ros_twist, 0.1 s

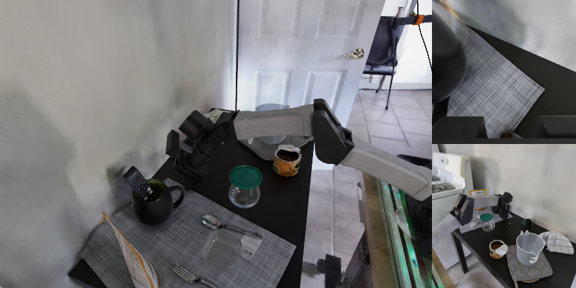R 631 77 15, 57 32 -76, 49 -87 0, 14. Camera 317 551 558, 34 -75 -57, -92 -39 -3

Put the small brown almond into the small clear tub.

twist: {linear: {x: -0.025, y: -0.019, z: 0.088}, angular: {x: 0.00, y: 0.00, z: 0.00}}
gripper: {position: 0.008}
